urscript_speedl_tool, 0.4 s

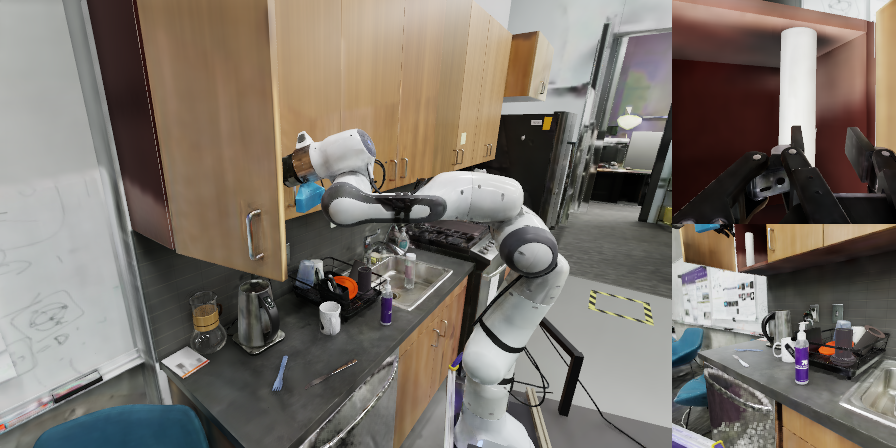R -230 157 835, -88 35 31, -34 -1 -94, 37. Camera 951, 0 30 95, 100 0 0

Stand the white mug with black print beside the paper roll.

speedl(in_tool([0.000, -0.001, -0.001, 0.00, 0.00, 0.00]), a=5)
rq_move(149)
